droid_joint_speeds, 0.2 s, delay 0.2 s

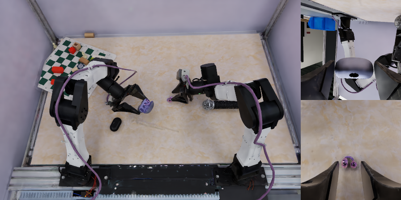R joints 16 108 53 11 -60 -40, 352 -65 47, 10 93 -35, 99 -12 -2, 36. L joints -14 116 82 -77 52 -70, 263 81 125, -42 -70 -57, 89 -45 -10, 65. Camera -156 10 960, 47 3 -88, 0 -100 -4

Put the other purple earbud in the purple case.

[0.01, 0.08, 0.02, 0.00, -0.01, -0.07, 0.59, 0.00, 0.00, 0.00, 0.00, 0.00, 0.00, 0.73]
